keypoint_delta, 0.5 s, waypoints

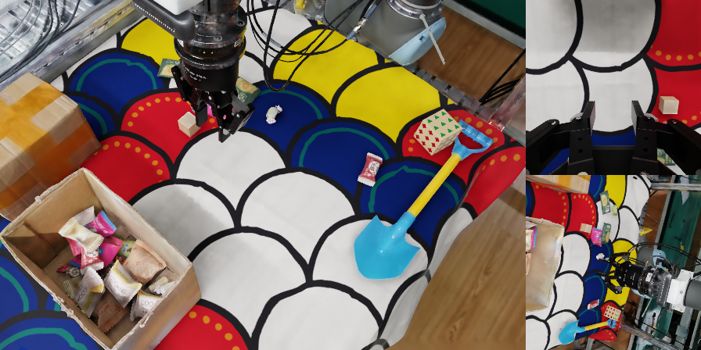R -55 575 413, -3 100 -5, -78 1 63, 43. Camera 744, 4 87 49, 100 -4 0

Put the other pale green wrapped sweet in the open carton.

R602589648520501521499500505
